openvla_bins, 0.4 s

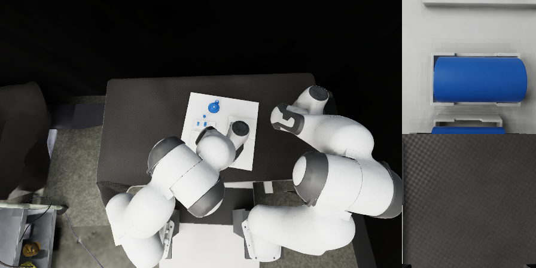R 416 -53 1087, 1 32 95, 98 16 -6, 76. L 154 69 1173, 0 33 95, 17 -93 32, 49. Camera 1173, 0 -32 -95

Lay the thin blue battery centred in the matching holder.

128 128 128 128 128 128 253 128 128 132 128 128 128 13
